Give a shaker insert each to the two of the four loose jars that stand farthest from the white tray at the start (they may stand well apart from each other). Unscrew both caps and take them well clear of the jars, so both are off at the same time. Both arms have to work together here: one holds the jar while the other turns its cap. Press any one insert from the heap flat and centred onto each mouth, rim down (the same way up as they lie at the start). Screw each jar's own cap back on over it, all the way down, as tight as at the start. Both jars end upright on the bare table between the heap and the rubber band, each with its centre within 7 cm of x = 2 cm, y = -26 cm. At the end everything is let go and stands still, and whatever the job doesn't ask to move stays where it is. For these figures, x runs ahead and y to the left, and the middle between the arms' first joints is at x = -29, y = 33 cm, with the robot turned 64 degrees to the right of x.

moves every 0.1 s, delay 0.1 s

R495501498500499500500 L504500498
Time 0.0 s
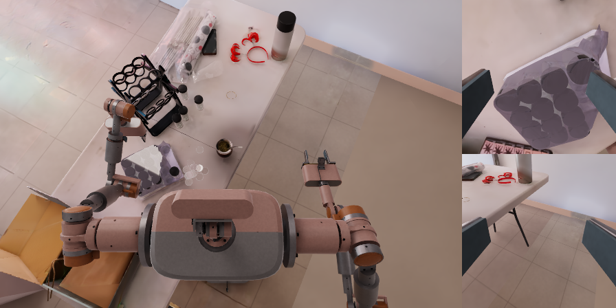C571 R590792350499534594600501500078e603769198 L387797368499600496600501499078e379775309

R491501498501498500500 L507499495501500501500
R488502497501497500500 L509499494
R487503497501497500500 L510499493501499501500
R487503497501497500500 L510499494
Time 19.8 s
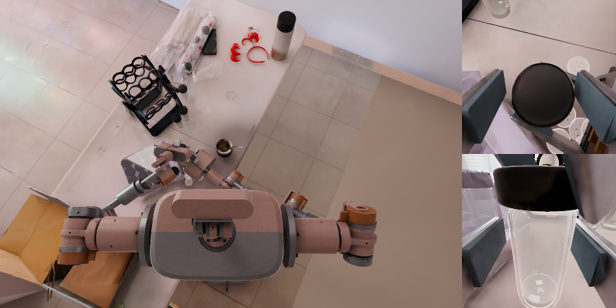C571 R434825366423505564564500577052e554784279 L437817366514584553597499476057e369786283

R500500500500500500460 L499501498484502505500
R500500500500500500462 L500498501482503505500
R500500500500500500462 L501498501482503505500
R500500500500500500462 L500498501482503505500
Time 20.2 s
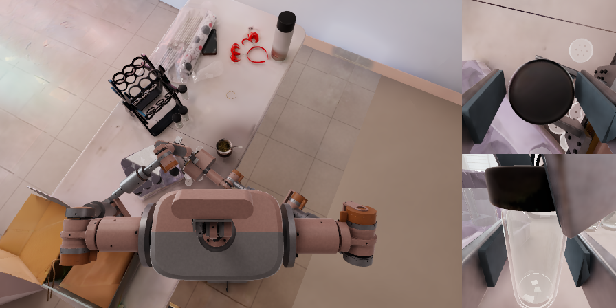C571 R434825366423505564564500577039e554784279 L437818365508595529596500472057e375783294

L500499501482503505500
L500499500482503505500
L501498500482503505500
L501498501490501502460
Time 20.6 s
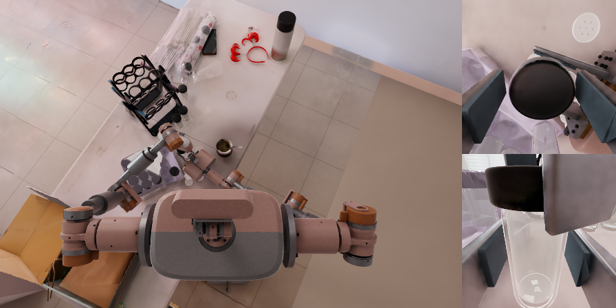C571 R434825366423505564564500577039e554784279 L437818364502600506594500467057e382778306

L501499502497500500460
L500500500500500500460
L500500500500500500460
L500500500500500500460
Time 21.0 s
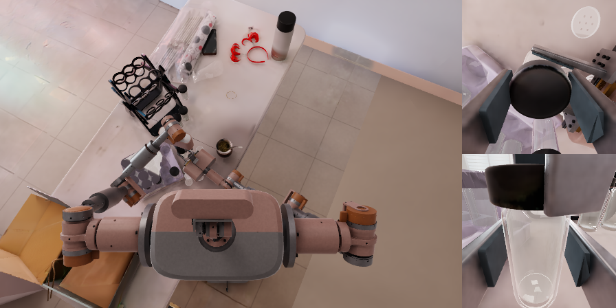C571 R434825366423505564564500577039e554784279 L437818364501600500594499467043e385776310

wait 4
L500500500500488500490
L499500500500476500490
L499500500500462500490
L500500500500450500490
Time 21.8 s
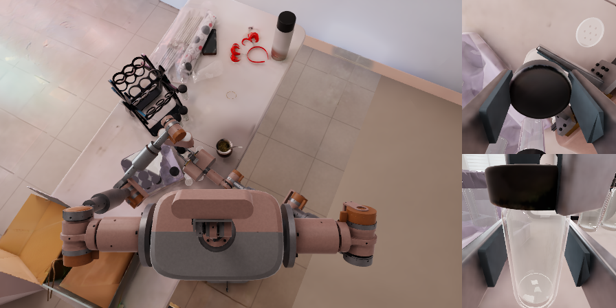C571 R434825366423505564564500577039e554784279 L437817364501600500600499502043e390778307

L500500499500448500490e522507489
L500500499500448499490e517504491
L500500499500451499490
L500500499500452500490
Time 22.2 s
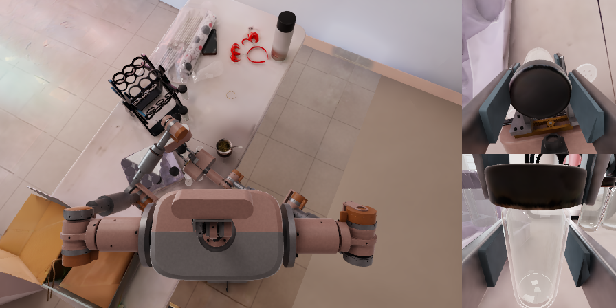C571 R434825366423505564564501577039e554784279 L436817364500600500568500573043e398780302

L501498499500473500490e505500499
L502496499500495499490e485497509
L500493500
L500492500
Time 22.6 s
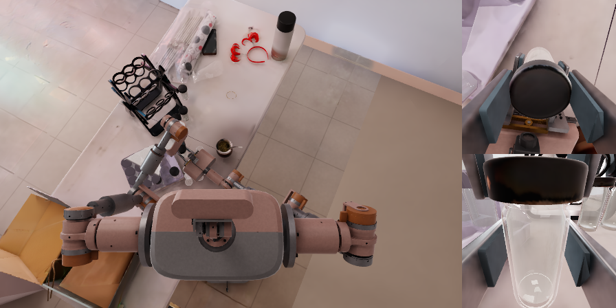C571 R434825366423505564564501577039e554784279 L436816364501600500549500587043e399781302

L500489500e489494512
L500486501e486493515
L507478521500507500490
L516472539500512500490
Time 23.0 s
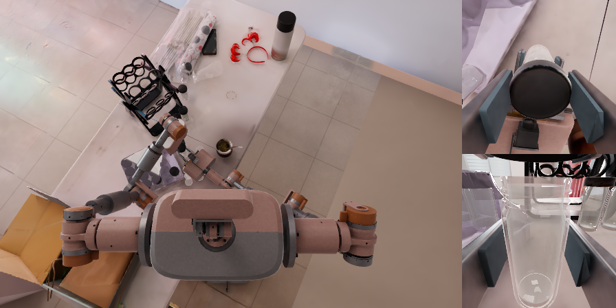C571 R434825366423505564564501577039e554784279 L437810366501600499552500585043e397777308

L512481528500507500490
L504494509e495491512
Le493497504
hold
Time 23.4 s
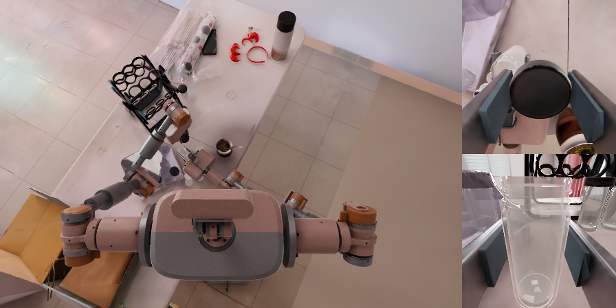C571 R434825366423505564564501577039e554784279 L440805373501600499557500582043e398771316

hold
hold
L502503503e500499501
L507514511e503498503
L513527521e506495505
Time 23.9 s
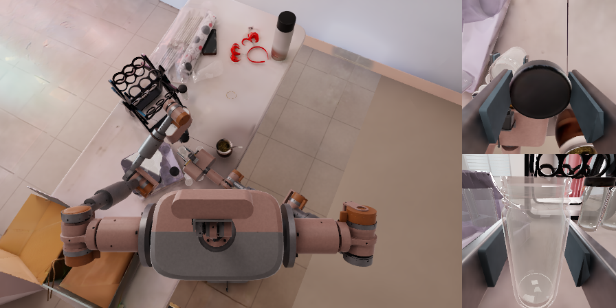C571 R434825366423505564564501577039e554784279 L442808376501600499557500582043e399770318

L515539527e509493508
L513545528e510492509
L510547526e510491509
L506544522e509491508
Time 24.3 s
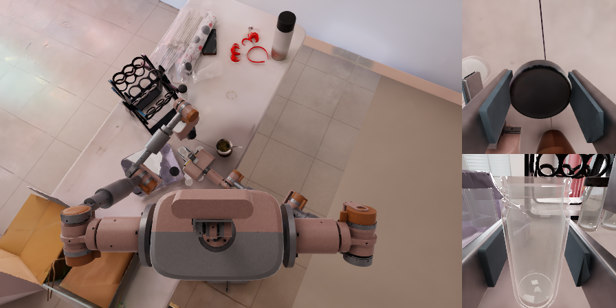C571 R434825366423505564564501577039e554784279 L448826387501600499557500582043e402768320

L502536516e508493506
L500522509e505496504
L500508503e501498501
hold
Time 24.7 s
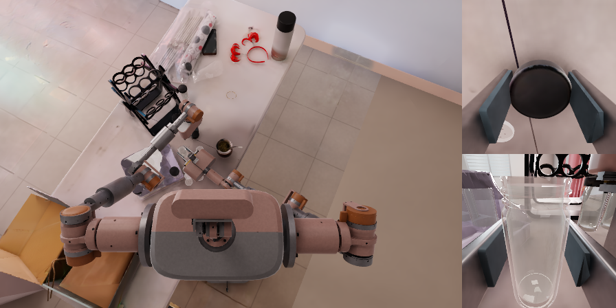C571 R434825366423505564564501577039e554784279 L448836391501600499557501582043e405765322

hold
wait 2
L500504500
L500507500
L500505499500500500517
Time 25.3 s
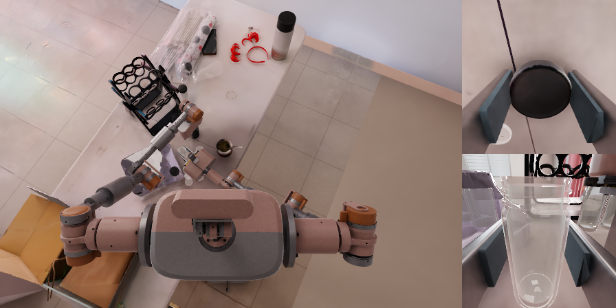C571 R434825366423505564564501577039e554784279 L449837392501600499557500582043e404765323

L500502499500500500517e494498503
L500500500500500500511e494498503
hold
hold
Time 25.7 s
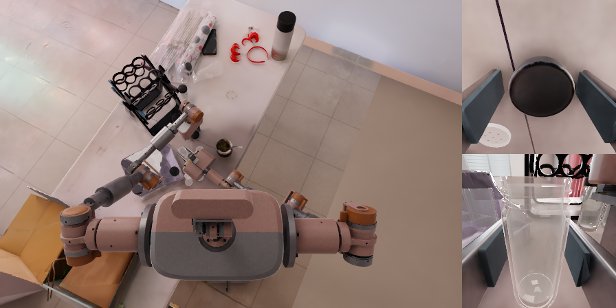C571 R434825366423505564564501577039e554784279 L449837391501600499557500582060e403765323

hold
L500489500
L500476500
L509468515506504505500
L518465529512507510500e508473524
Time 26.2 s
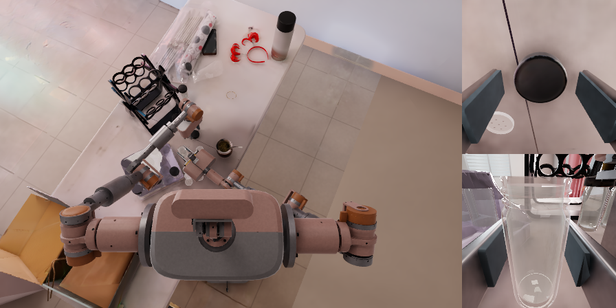C571 R434825366423505564564501577039e554784279 L449830394497600502559500581060e405762326

L523462534514509512494e512466527
L521461536514510512495
L521462535514509512500
L522463534514509512500
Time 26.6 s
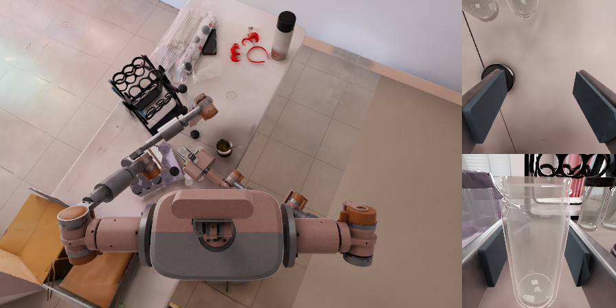C571 R434825366423505564564501577039e554784279 L459814408483596524569495572055e411751333

L514478520508505507500
L505493506
hold
hold
